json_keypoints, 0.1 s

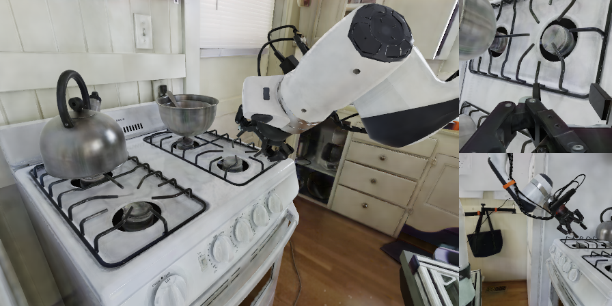R 541 -108 120, 53 -53 -66, -76 6 -65, 55. Camera 400 379 330, 33 -84 -42, -92 -38 4
{"arm": {"points": [477.5, -44.0, 198.9, 569.7, -109.9, 144.3, 512.8, -105.7, 95.1]}}

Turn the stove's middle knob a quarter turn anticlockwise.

{"arm": {"points": [445.0, -24.2, 183.9, 543.6, -86.4, 136.5, 484.6, -99.5, 91.2]}}
